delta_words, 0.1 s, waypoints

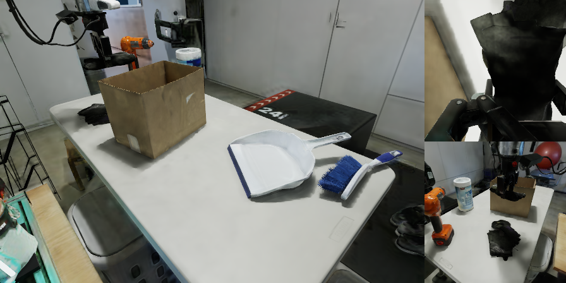R -390 222 889, 0 100 -1, -59 0 80, 67. Camera 438, -2 54 84, 100 3 0

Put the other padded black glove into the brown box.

R right 62 up 57 near 48 ccw 5 close 40
